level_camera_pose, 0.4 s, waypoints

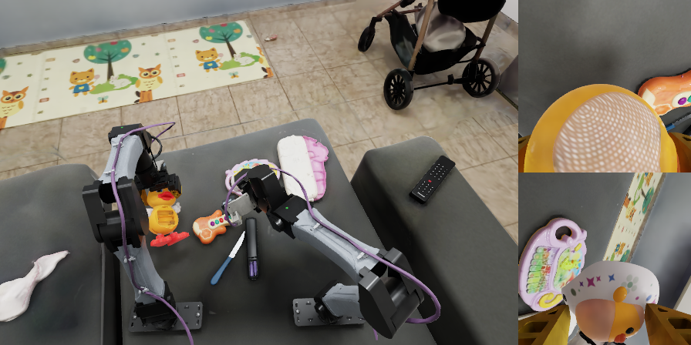R -32 732 431, -44 58 68, -49 -79 37, 48. L -294 810 424, 17 96 -24, 97 -11 22, 83. Camera 935, 1 84 54, 100 -1 0
R492683358456558568451421537048 L426703356517596476597489522083

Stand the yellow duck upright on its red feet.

R492683358456559568451421537044 L440689363511599494598490515042
